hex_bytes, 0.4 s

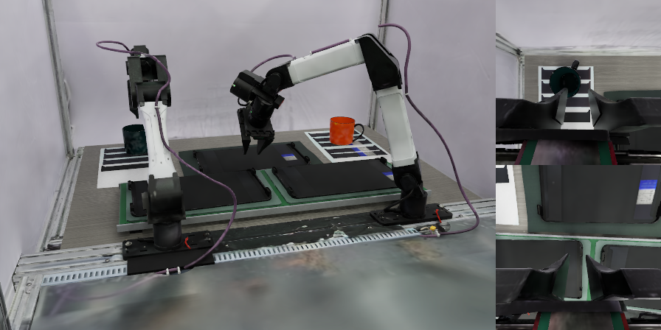R 12 451 1238, -24 78 58, 96 9 27, 37. L -343 417 1496, -18 64 75, 97 0 24, 43. Camera 565, 0 38 93, 100 0 0

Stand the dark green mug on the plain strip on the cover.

8008008008008008009257B17EB9D88057ED802855
